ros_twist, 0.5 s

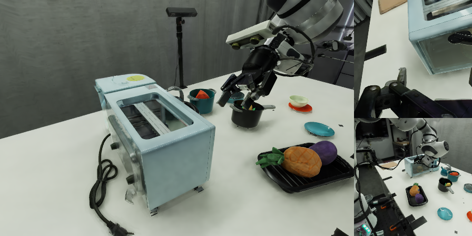R 561 189 210, -10 81 -58, 93 -14 -34, 83. Camera 283 560 445, 70 -50 -52, -59 -81 -2

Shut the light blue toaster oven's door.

finished: true
